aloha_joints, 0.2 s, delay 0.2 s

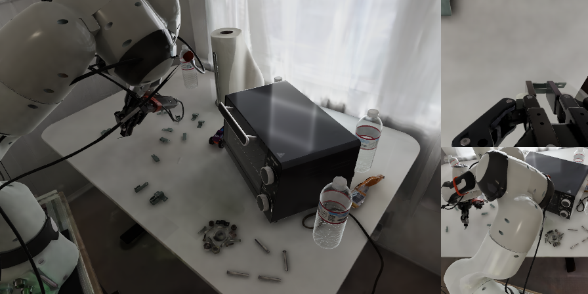R joints -22 54 63 -123 -32 128 -52, 302 385 63, -48 12 -87, -81 -44 38, 21. Camera 190 -541 647, 35 70 -62, 86 -51 -9
[-0.376, 0.949, 1.093, -2.147, -0.557, 2.235, -0.913, 0.24]

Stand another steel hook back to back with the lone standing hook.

[-0.524, 0.800, 1.103, -2.341, -0.478, 2.420, -0.638, 0.00]
